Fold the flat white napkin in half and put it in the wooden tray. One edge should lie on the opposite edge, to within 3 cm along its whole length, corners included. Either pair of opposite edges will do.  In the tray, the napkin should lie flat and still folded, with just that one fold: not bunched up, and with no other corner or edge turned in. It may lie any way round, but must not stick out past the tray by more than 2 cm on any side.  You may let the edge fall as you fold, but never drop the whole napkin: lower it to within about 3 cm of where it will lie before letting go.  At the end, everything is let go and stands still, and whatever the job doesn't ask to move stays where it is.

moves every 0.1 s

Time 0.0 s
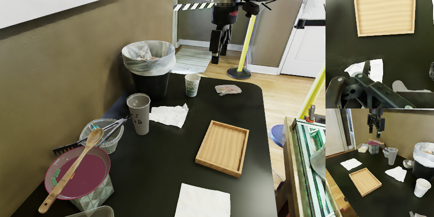C537 R547571408502600492450494414089e642471348

R497505494500496500460
R494510488500492500460
R489520478500485501460
R485527470501480501460
R488523475500483501469
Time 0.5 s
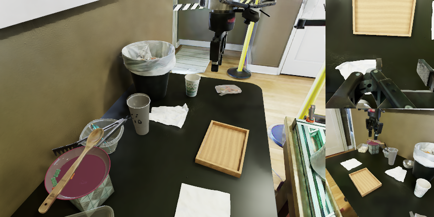C537 R545574404503600493459495409058e641471349

R488525473500482501478
R487526472500480502487
R489521477500483502500
R488524473500482502500
R486525470500480502500
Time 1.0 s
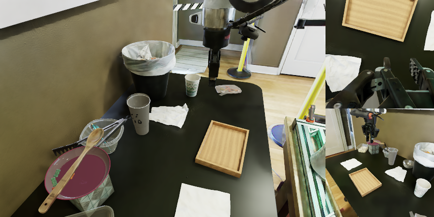C537 R540584394504600495482496402036e638471350

R489521475500483502500
R488524472499482502500
R486526470499480502500
R489521475499483502500
R487523472499482502500
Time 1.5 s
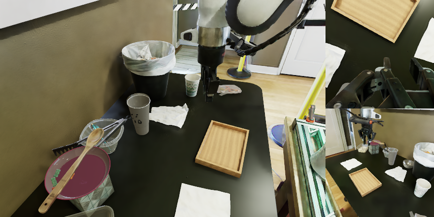C537 R535592384504600496505496400036e633471351

R486525469499480502500
R488521474499484502500
R487524471499482502500
R486526469499480502500
R488521475498484502500
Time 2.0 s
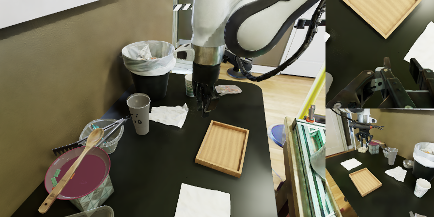C537 R531600375504600498528497404036e627472351

R487524472498482502500
R486526470498480502500
R488521475499484501500
R487524472499482501500
R485525470499480501500
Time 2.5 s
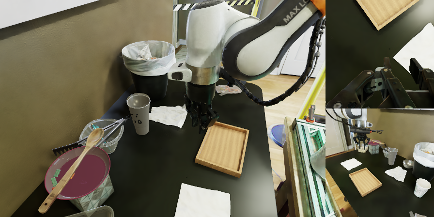C537 R527609365503600498548497412036e619473351

R487520476499483502500
R485523473499482502500
R483525471499480502500
R485520477499483501500
R483523474500482501500
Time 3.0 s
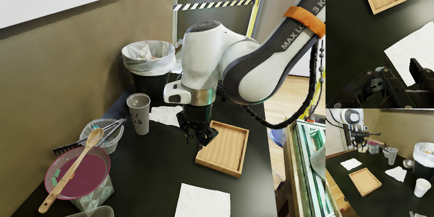C537 R523617355502600499566497425036e611475350

R481525472500480501500
R483520477500483501500
R483523475500481501500
R481526474501479501500
R484521479501482501500
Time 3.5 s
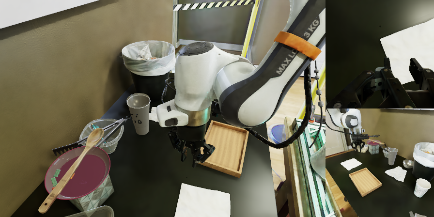C537 R518625346502600499581498441036e602479350

R484523477501482501500
R484522478500483501500
R484520478500483501500
R487515484500487501500
R488513486500489501500
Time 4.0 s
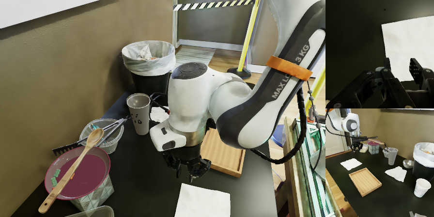C537 R515632338501600499590498457036e594483349

R489511489501490501500
R490510489501490501500
R491509489501491501500
R492508490500492501500
R492508491500493501500
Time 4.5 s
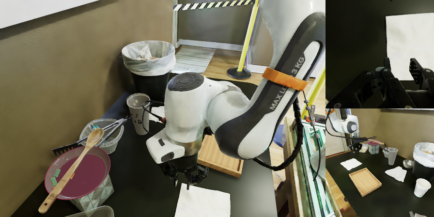C537 R513636334501600500594499466036e590486348

R492507492500493501500
R493507493500493501500
R494506494500494501500
R495504495500496501500
R496502497500497501500
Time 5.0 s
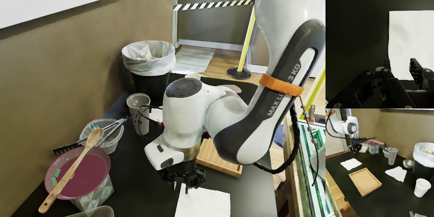C537 R511638332501600500595499470036e588487348

R496501498
R497500498
R497500499
R498500499
hold
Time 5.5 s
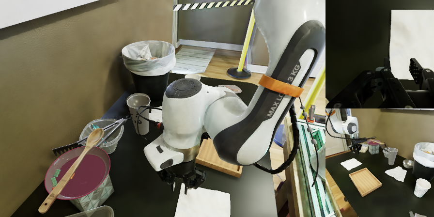C537 R511638332500600500596500472036e587488348

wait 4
R500509500
R500518500
R500531500
R500538500
R499537501
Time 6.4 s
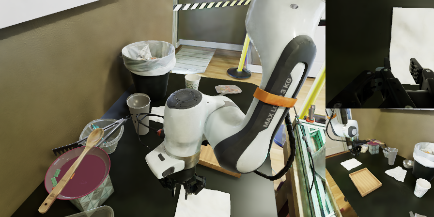C537 R511645331500600499597500474036e583491348

R498534502
R497528503
R497522503
R497517503
R498514503
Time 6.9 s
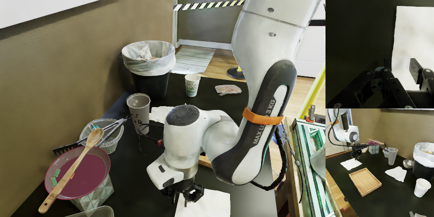C537 R511655331500600499597499474036e576497347

R498511504
R498511504
R499510504
R499510504
R499508504
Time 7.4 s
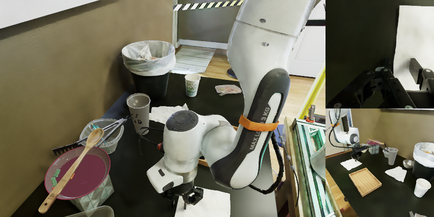C537 R511659331500600499597499474036e574500347

R499506504
R499503504
R499501504
R499500504
R500500504
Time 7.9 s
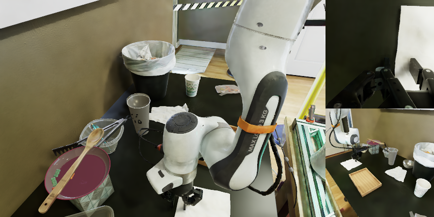C537 R511660331500600499596500474036e573501347

R500500503
hold
hold
hold
hold
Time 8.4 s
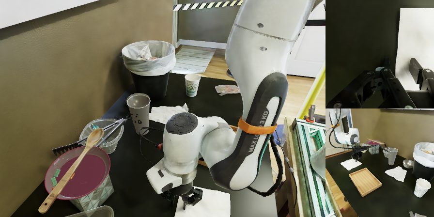C537 R511660332500600500596500472036e573501346

hold
R501499500500499500464
R501499500500499500464
R501499500500499500467
R501500500500499500476
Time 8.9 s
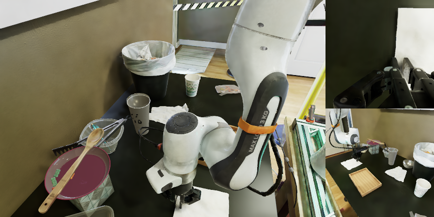C537 R510659332500600500596500472012e573501346

R502501500500499500486
R502501500500499500492
R502501500500500499492
R502500500500500500491
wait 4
R507489499
R512478497
R521458495
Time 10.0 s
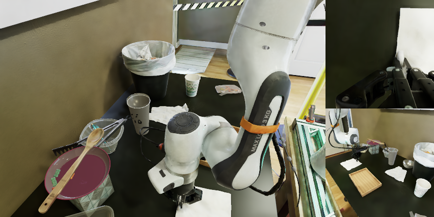C537 R511659332500600500596500473009e574500346

R527440492
R530425491
R533417492
R529416495
R526419499
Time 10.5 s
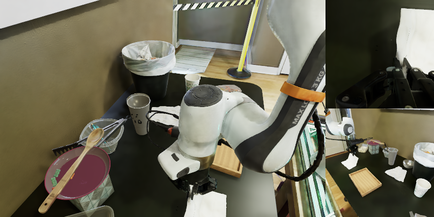C537 R519636328499600500596501473009e592485346

R519428502
R515436503
R511443504
R509447505
R512457518
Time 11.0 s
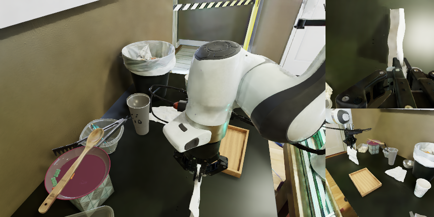C537 R522616329499600501596502472009e611475345

R514466531499501498491
R514476531
R515485536499502499491
R516490539498503499491
R517493543498503499491
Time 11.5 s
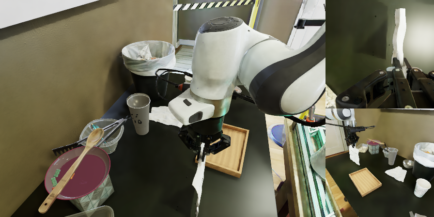C537 R525611340500600502595501470009e618473346

R513493533
R512492534498502500491
R512492535
R514492541499502501491
R511492533
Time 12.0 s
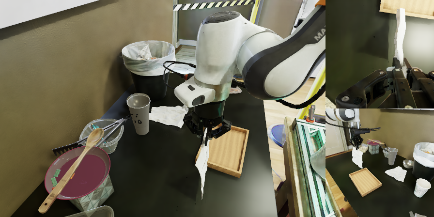C537 R530611356501600501594500466009e622472349

R511492534499502501491
R510493536499502501491
R511493543
R509493535499501501491
R509493537499502501491
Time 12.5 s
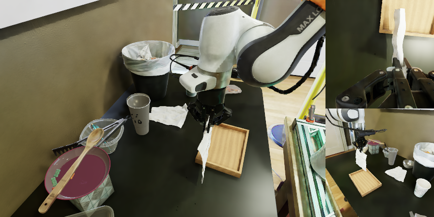C537 R534611368501600501593499463009e624472350

R510493538
R511494543500502502492
R509493535
R510494537500501502491
R510494539500501501491
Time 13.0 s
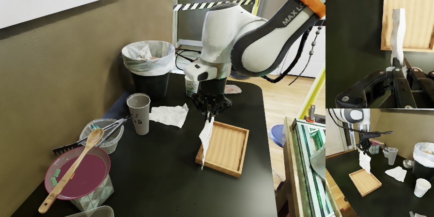C537 R538612382501600500591499459009e624472353

R510494542
R508494537501501501491
R506494533
R503494529501500501492
R501494526
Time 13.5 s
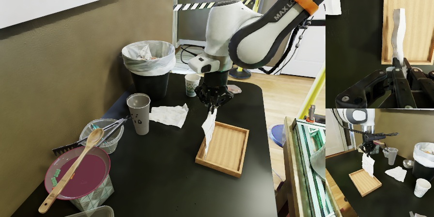C537 R542612392501600500590499457009e625472355

R499494525
R498494523501500501492
R498495520
R497496519
R497497518
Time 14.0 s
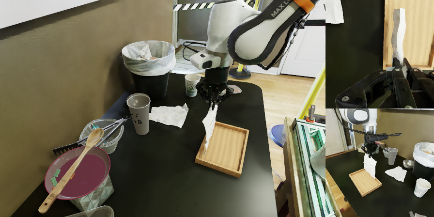C537 R544611398500600500590500455009e625472355

R497497519
R497497518
R496497516
R495497513
R495497511
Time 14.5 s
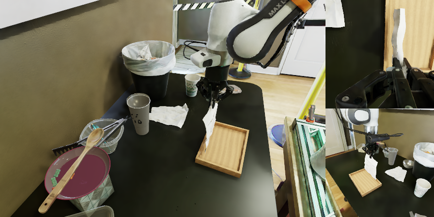C537 R545611400500600500589500455009e625472356

R495497510
R495497510
R496497508
R497498505
R498499502
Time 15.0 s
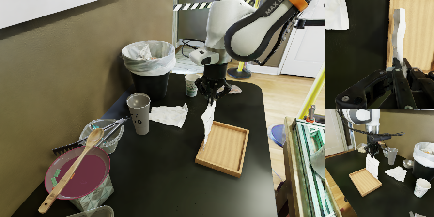C537 R543610403500600501590501456009e624473356

hold
R500500497
R501500497
R501499498
R502499498
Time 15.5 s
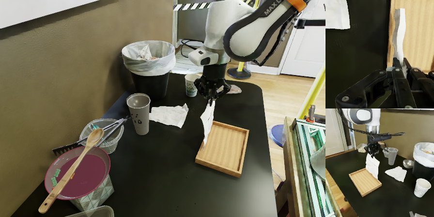C537 R543611403500600501590501457009e624473357

R502499499
R502499499
hold
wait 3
R509505495
R518511490
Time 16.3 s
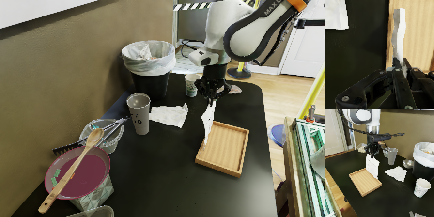C537 R544611402501600500590499457009e624473357

R529519485
R536524482
R529519485
R529521485501501503492
R529522486501501503492
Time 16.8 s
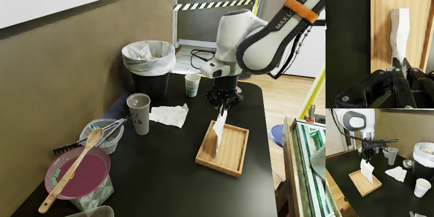C537 R554619397503600499590497457009e625472356

R524518489501501503492
R525523489501500503492
R525527489502500503491
R520523492502500503492
R523529491
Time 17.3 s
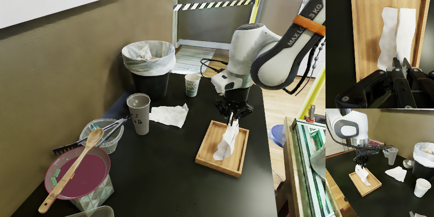C537 R563627392502600499590498456009e624473357

R524533491
R520528494
R512532498
R502534503
R486534511
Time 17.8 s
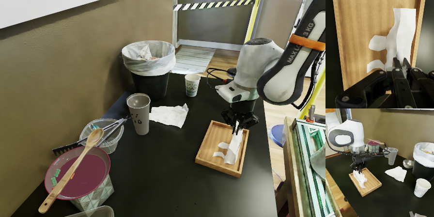C537 R568637390501600500590499456009e616475360

R474533516
R473526517
R474527518
R478528516
R481528514
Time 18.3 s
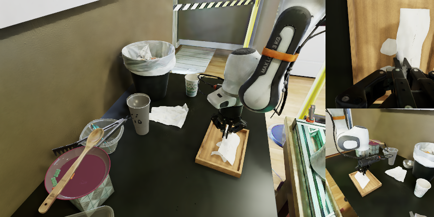C537 R560645393501600500590499456009e603481366

R485524511
R488522509
R491520508
R492518507
R494516507
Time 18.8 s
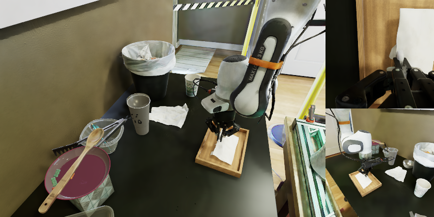C537 R556651395501600499590499456009e596486370

R494515507
R495514507
R495514506
R496512506
R497510505
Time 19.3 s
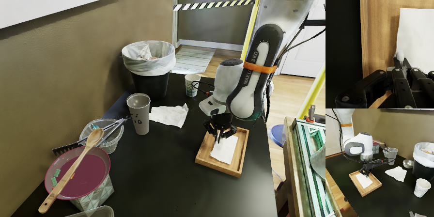C537 R555654396501600499590499456009e593488372

R498507504
R499505504
R500504504
R500504504
R501504503
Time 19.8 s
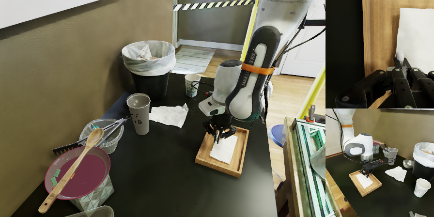C537 R554655397500600500590500456009e592489373

R501503501
R500502500
hold
hold
hold
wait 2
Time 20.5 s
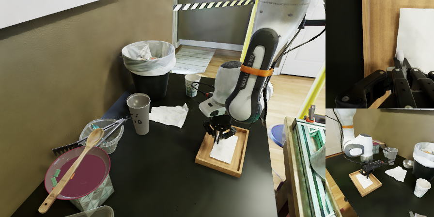C537 R555656397500600500590500456009e591490373

R500499500500500500534
R500499500499500500534
R500499500499500500533
R501499500500500500524
R501499500500500500515
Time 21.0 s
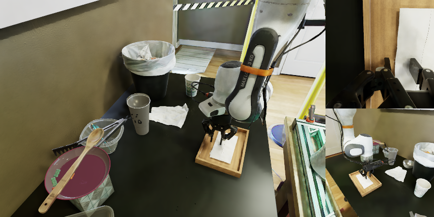C537 R554656397500600500590500456036e591490374

R501499500500500500506
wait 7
R501489500
R501479499
R501461499
R503446498
